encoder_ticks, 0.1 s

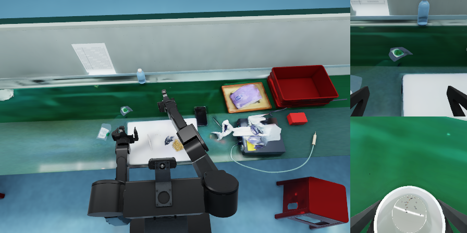R joints -45 -7 28 -39 -16 -6 43, 649 -5 22, 61 19 -77, 30 -95 0, 69. L joints -4 -4 2 105 4 0 -32, 442 233 87, 93 1 -36, 2 -100 0, 99. Camera -90 -30 1234, 47 -3 -88, -5 -100 0
1538,1972,2364,1601,1868,1983,2538,69,2001,2001,2067,3243,2096,2047,1684,99

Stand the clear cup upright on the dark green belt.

1539,1970,2365,1604,1873,1978,2539,67,2001,2001,2067,3243,2096,2047,1684,99
